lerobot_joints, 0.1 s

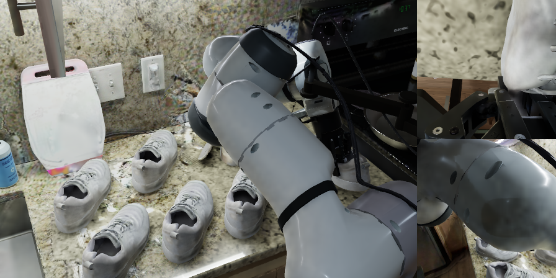R joints -8 67 -62 -93 36 108 120, 258 -525 81, -48 10 -87, -29 -96 5, 20. Camera -130 476 883, 53 -63 -57, -77 -64 0
{"j1.pos": -7.7, "j2.pos": 67.0, "j3.pos": -61.9, "j4.pos": -93.4, "j5.pos": 36.1, "j6.pos": 107.9, "j7.pos": 119.7, "grip.pos": 22}

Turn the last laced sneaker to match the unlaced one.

{"j1.pos": -6.9, "j2.pos": 65.7, "j3.pos": -61.9, "j4.pos": -92.8, "j5.pos": 39.5, "j6.pos": 101.8, "j7.pos": 129.7, "grip.pos": 0}
